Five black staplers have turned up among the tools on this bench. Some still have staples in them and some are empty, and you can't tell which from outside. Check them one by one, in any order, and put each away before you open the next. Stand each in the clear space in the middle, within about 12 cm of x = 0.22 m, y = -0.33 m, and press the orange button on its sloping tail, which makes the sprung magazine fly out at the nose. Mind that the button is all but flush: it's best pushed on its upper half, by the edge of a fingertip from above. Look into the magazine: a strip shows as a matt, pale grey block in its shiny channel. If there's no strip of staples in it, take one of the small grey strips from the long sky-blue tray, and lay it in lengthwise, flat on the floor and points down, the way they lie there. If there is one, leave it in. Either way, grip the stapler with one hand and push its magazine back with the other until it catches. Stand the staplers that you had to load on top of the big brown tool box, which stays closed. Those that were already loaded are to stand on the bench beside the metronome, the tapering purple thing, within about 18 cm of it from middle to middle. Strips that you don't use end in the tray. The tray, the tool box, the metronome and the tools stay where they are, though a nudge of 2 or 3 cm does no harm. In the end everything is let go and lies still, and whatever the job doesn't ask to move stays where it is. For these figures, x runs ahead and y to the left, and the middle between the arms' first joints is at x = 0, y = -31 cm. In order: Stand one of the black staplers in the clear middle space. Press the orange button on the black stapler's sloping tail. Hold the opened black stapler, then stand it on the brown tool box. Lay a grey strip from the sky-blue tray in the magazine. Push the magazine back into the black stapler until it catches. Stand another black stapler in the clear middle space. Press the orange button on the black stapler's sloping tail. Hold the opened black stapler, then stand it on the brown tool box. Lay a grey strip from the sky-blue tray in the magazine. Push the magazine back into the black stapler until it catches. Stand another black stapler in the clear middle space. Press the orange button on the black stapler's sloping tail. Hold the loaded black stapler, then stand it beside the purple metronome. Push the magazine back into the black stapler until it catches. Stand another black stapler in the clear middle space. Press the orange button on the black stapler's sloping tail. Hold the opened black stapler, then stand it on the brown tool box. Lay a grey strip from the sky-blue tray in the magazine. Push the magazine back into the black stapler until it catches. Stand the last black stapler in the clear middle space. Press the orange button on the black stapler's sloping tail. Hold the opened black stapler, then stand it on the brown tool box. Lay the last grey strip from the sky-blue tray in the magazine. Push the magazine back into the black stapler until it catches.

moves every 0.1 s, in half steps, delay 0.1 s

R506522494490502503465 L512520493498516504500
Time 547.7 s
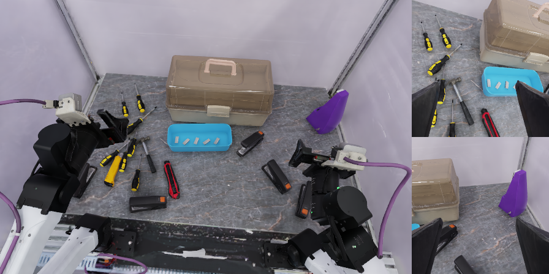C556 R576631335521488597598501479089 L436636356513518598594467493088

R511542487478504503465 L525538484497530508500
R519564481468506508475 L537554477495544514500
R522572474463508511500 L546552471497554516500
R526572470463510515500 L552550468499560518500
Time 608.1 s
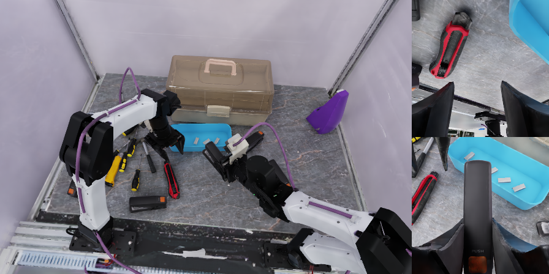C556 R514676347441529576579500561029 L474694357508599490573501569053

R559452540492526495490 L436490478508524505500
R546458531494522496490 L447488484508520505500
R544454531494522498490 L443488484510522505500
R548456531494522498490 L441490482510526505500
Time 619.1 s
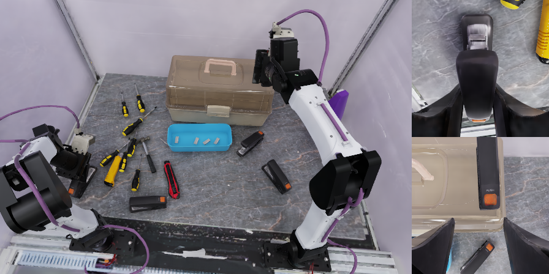C556 R553639406506550587600500493060 L392704341508597523596499472029

R492542464474514502500 L504390500
R494544468476514500500 L506382496
R498540476480512499500 L509410491
R496538476480510499500 L528422474
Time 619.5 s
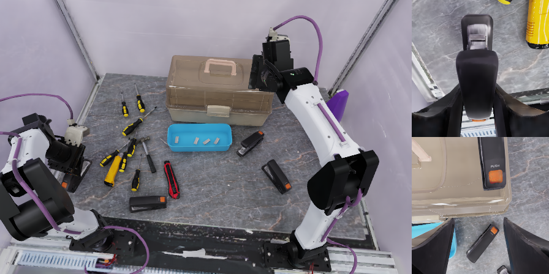C556 R551642401509558581599501488060 L391690342507597524596500472029

R494536476480510499500 L543428461
R494536474480512499500 L553416454498502498490
R495534478482510497500 L544424465
R494536476480510497500 L552432468
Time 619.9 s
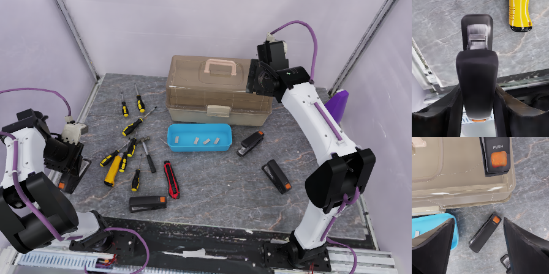C556 R549646398511564576599502484060 L395681337508597523596499471029

R496536476480510499500 L564444464498502500490
R494538472480510499500 L577442459
R496534476482508499500 L560448466
R494534474482510497500 L560454470500498504490
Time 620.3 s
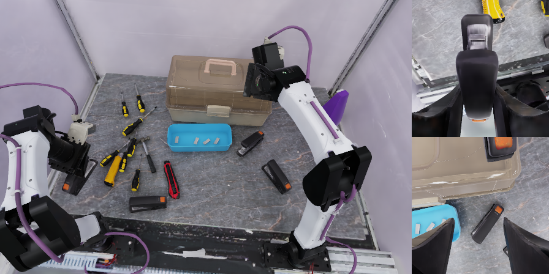C556 R548649395512569571598502481060 L405675333510597523594498467029

R494536474480510497500 L564464474
R492538472478510499500 L580468474498500504490
R496534476482508497500 L563470478
R498534474482510499500 L561474478502492504490
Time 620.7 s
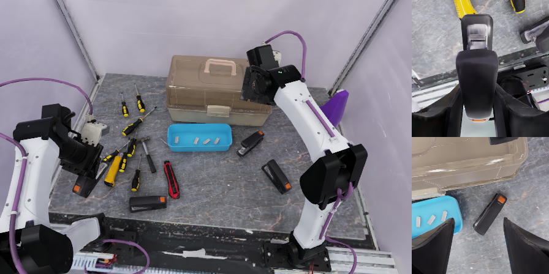C556 R546653392513574566598502478060 L417671329512597522592497461029

R496536470480510499500 L563478482502490504490
R492540468478510499500 L577478485502494506490
R494536474480508497500 L561480488504492504490
R492538470478508499500 L557482490504486504490
